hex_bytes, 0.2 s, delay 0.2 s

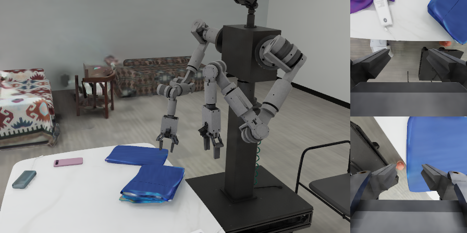R -51 884 1864, -13 99 3, -98 -13 17, 53. L 152 649 1325, 5 100 -1, -35 2 94, 74. Camera 946, 0 34 94, 100 0 0

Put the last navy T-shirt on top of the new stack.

8057F68848007F77FF4E3800800800800800800000
